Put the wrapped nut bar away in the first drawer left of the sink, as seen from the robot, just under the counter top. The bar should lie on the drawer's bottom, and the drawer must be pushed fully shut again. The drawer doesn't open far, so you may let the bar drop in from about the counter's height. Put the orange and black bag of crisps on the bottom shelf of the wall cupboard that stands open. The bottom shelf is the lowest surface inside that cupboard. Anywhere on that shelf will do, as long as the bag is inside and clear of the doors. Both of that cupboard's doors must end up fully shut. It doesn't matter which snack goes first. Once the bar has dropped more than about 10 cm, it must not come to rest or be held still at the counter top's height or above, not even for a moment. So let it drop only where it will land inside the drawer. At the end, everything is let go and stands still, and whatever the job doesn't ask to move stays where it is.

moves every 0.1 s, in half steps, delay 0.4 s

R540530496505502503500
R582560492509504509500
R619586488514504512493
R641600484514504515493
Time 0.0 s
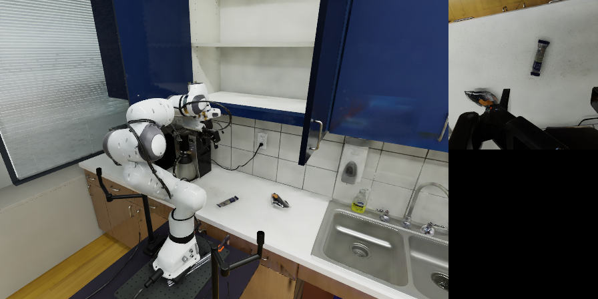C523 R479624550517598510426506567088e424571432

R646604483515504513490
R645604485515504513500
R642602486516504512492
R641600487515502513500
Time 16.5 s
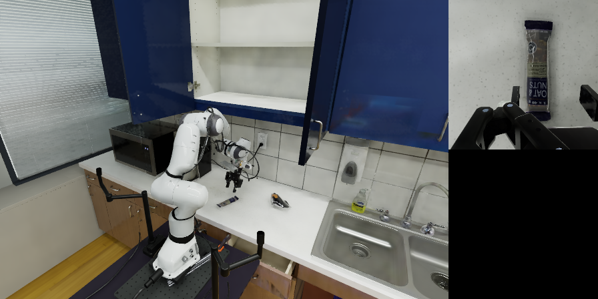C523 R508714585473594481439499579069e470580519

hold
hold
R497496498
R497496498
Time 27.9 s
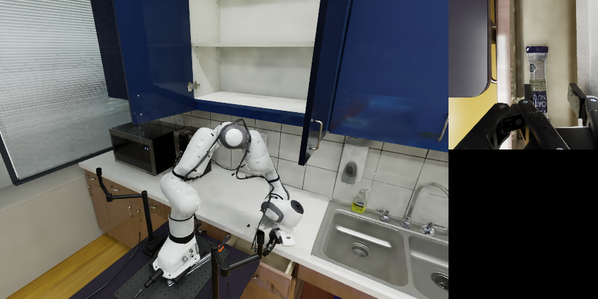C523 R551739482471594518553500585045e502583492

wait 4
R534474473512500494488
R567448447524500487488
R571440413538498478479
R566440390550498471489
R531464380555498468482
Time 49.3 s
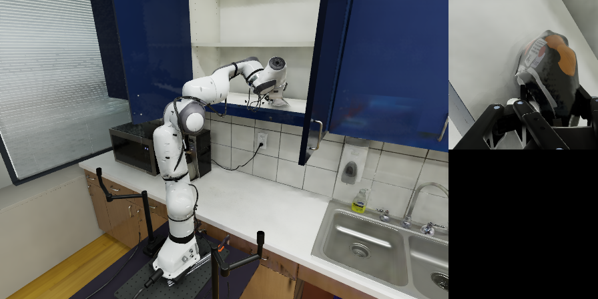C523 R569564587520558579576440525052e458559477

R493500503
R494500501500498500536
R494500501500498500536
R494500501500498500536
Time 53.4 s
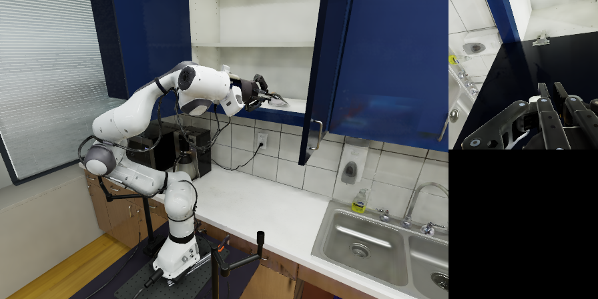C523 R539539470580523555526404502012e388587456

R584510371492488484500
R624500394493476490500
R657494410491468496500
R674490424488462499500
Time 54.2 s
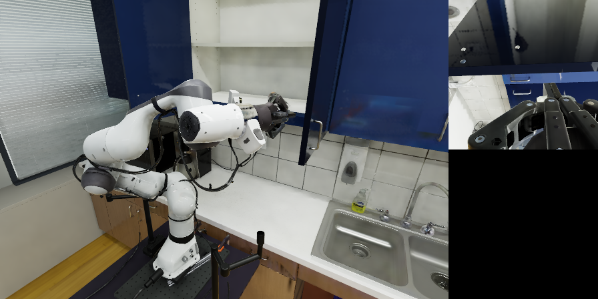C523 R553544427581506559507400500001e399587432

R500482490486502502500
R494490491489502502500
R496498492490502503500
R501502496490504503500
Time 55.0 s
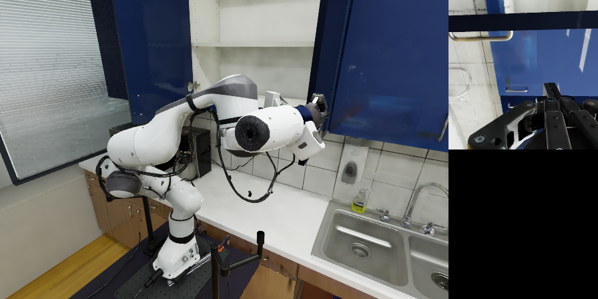C523 R571542420571507571506400504001e423580419

hold
R497498500
hold
hold
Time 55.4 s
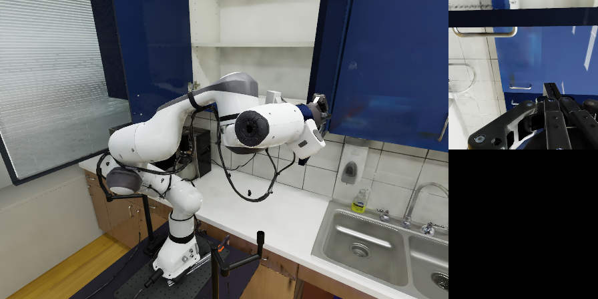C523 R572542419572511569508401507001e423579420

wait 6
R512498538503482500500
R529500574502464501500
R543498606503448500500
R555496612501440498500
R556492611501440498500
R553490606500442497500
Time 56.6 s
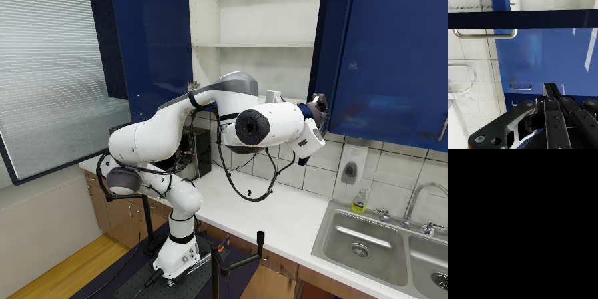C523 R572542422570511571508401508001e425579419

R520488583497458498500
R491488562495474497500
R460488540494488498500
R443490528494496498500
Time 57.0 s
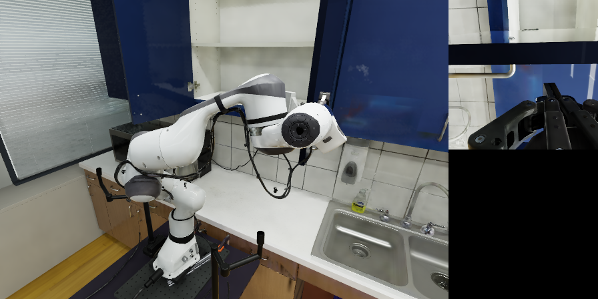C523 R578544440547509588506400507001e439580413

R422498541
R405504558494502501500
R389504581496504502500
R380504597499506504500
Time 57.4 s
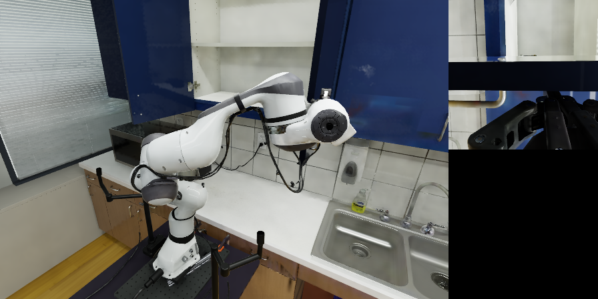C523 R578542451533509594504400509001e447581411

R381506609501506506500
R383506618503506507500
R392508625503506507500
R398508627505506506500
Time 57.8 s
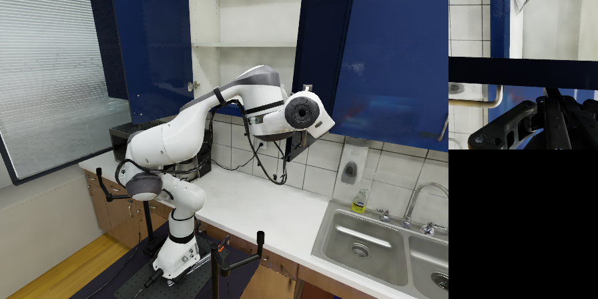C523 R568542456534514593503401513001e436580414

R409508632505508506500e412538524
R415508634505508506500
R425508638504508508500
R432508641504508508500
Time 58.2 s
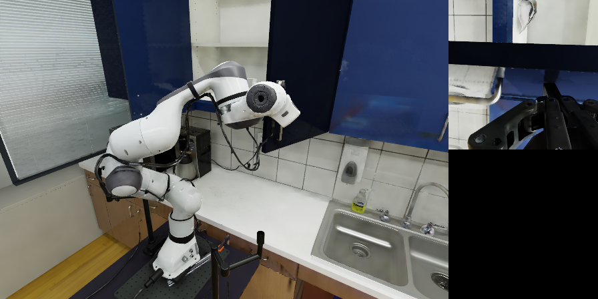C523 R550541475538518591504402518001e417581421

R447510641501508508500
R460510643501508508500
R474508644501510508500
R486506644501510508500
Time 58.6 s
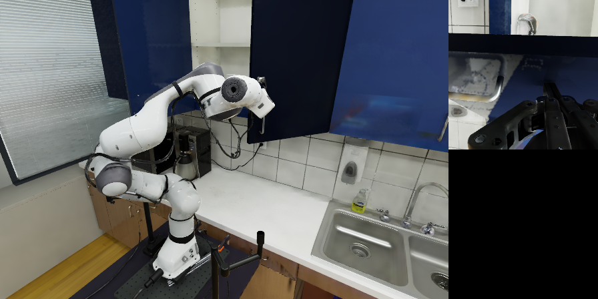C523 R539541494540519589505402519001e407585424

R501504648501510508500
R515504648500510510500
R531502647500510510500
R542500642502510511500
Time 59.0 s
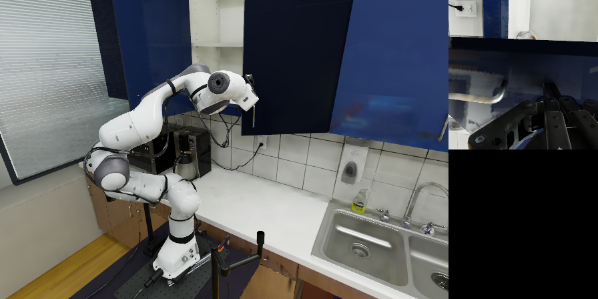C523 R529542519543521588506402521001e402585430

R550494633502510511500
R555488627502508511500
R558484612503508510500
R559482600503506510500
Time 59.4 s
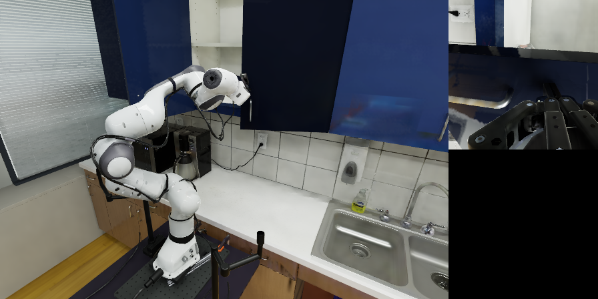C523 R527544541546524586507403523001e404580436

R556480584504506508500
R552480569504506508500
R547480555504506508500
R542480544504506508500
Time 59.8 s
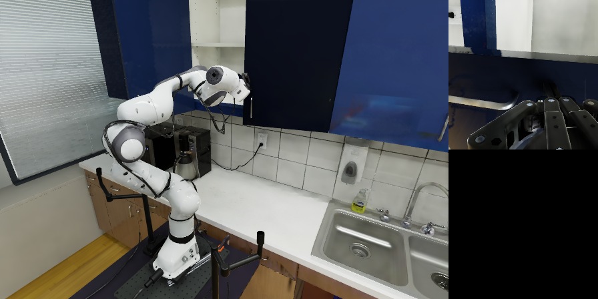C523 R530545558548526583510404525001e410572444

R538482537505504506500
R536484533505504506500
R533486526505504506500
R532486525505504506500
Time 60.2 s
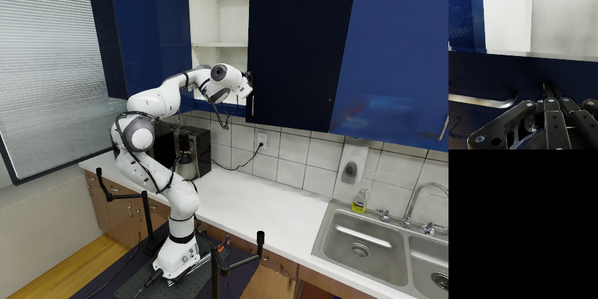C523 R535545568549528583511404526001e416567450

R531486522504504505500
R529486521504504505500
R529486521504504505500
R531486519504506505500
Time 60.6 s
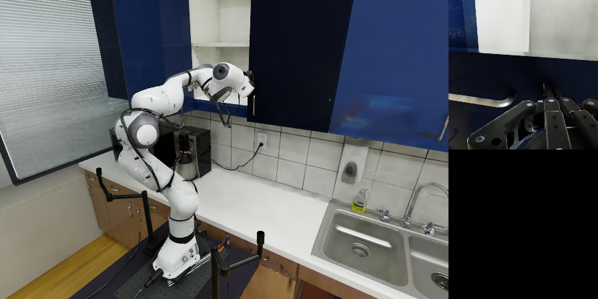C523 R537544572549528582512404525001e418566453

R531488519504506505500
R531488519504506505500
R528488515504504505500
R526488511504504505500
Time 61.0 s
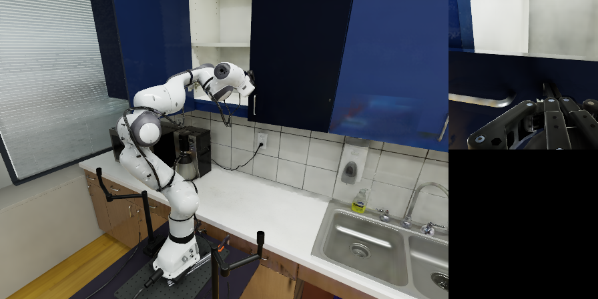C523 R538544574549528582512404525001e420565455

R526488508504504505500
R523490506504504505500
R523490506504504505500
R523490506504504505500
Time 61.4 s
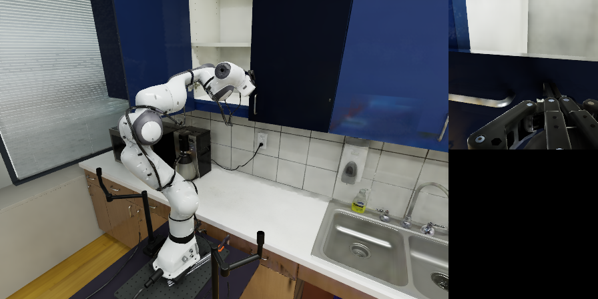C523 R539544576550528582512404525001e421564456

R521490508502504504500
R519494508
R517496510
R516498512
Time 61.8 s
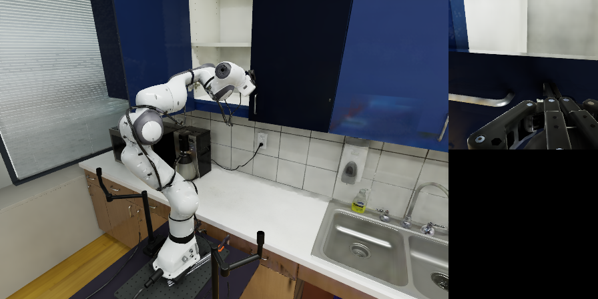C523 R539543576550528582513404525000e421564456

R515498510
R515498510
R515498510
R479496478
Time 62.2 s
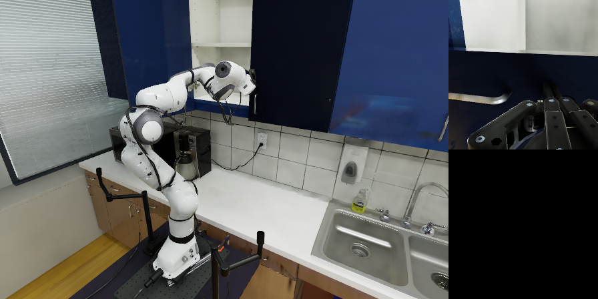C523 R540543575551528582514404524000e421564456

R440492446
R397492425500498503500
R358498407499494502500
R329510406499492502500
R317522412498490503500
R315530423498490503500
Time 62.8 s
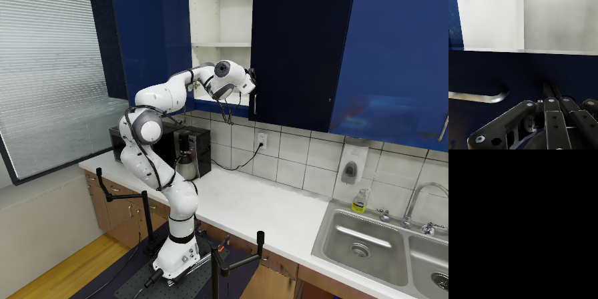C523 R538541574551527582514404523000e419565455

R316534431498488503500
R320536439498488503500
R322534440498488503500
R323534441498488503500
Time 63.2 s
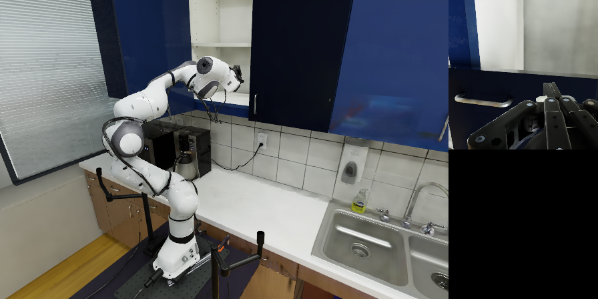C523 R520537566548526584512404523000e407573449

R325532443499486504500
R328532442499486504500
R331530442499486504500
R331530442500486503500
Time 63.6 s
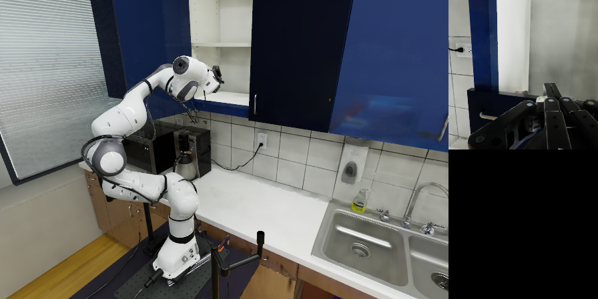C523 R492538559543528586511404526000e393588439

R332528443500486503500e487606432
R332528443500486503500e497598432
R332526443499486504500
R332522443499484504500
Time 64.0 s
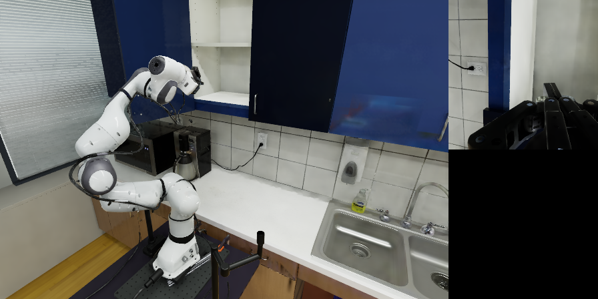C523 R467538554537529588510404527000e386602433

R334516444498484503500
R336514445498486503500e522556445
R337512446498486503500e529546445
R337512446498484503500
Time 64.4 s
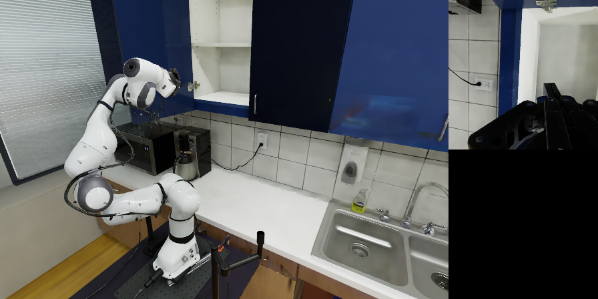C523 R442540549532529590508404528000e384615426

R337512443498482503500
R340510446499484504500
R339510450499486504500e530510460
R340510470500494503500e522498476
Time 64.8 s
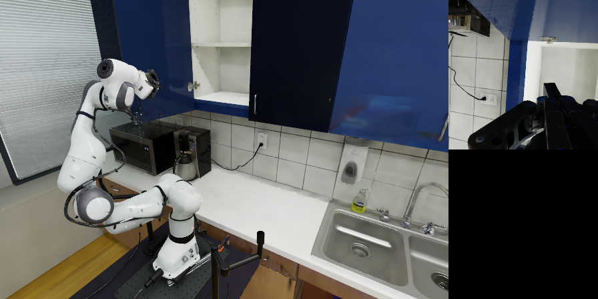C523 R420541544528529591507404529000e385622421

R340510487
R349506520502508501500
R361498548503516502500
R381492582504528501500e453452584
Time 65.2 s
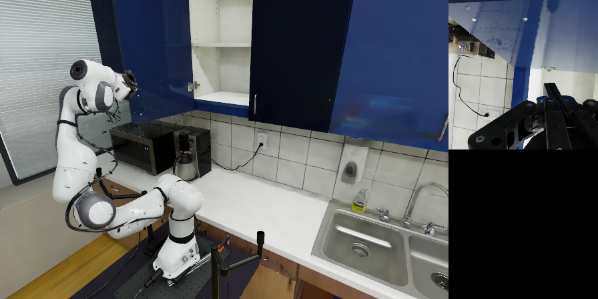C523 R393541539521529593505404528000e387625417

R393486606507536500500e444442610
R401482616507538500500
R401478616509538501500
R429474572506526502500
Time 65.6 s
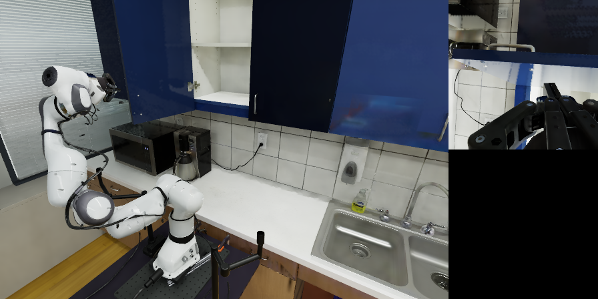C523 R369544542525526593505403526000e385625420

R455474532503514502500
R477478494
R486484471497498505500
R488488465494496505500
